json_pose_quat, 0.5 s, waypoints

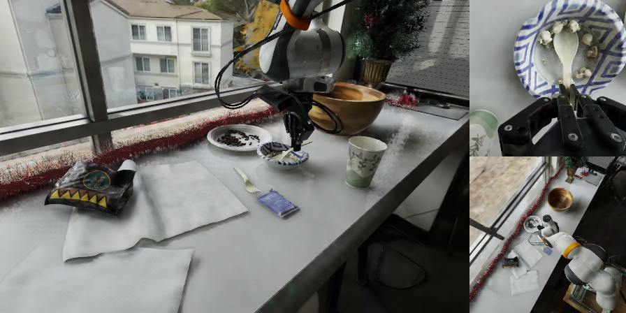R 583 -239 51, -3 -9 -100, 92 -39 0, 10. Camera 166 404 384, 65 -62 -45, -68 -73 3
{"arm": {"position": [0.583, -0.239, 0.051], "rotation": [0.029, 0.832, 0.552, -0.040], "gripper": 0.010}}

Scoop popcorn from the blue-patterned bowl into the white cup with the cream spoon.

{"arm": {"position": [0.585, -0.232, 0.049], "rotation": [-0.022, 0.833, 0.551, 0.039], "gripper": 0.000}}
